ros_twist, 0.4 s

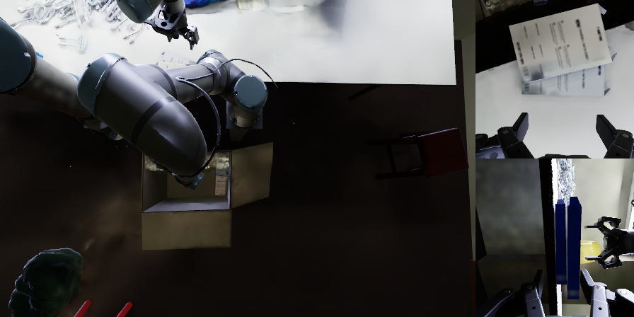R 60 -13 762, 99 -16 -4, 3 -3 100, 52. L 249 -36 832, -14 5 -99, 32 95 0, 88. Camera -246 -202 1634, 4 -7 -100, -1 -100 7

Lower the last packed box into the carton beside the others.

right_twist: {linear: {x: 0.016, y: 0.018, z: 0.027}, angular: {x: -0.03, y: -0.06, z: 0.14}}
right_gripper: {position: 0.052}
left_twist: {linear: {x: 0.000, y: 0.000, z: 0.000}, angular: {x: 0.00, y: 0.00, z: 0.00}}
left_gripper: {position: 0.088}
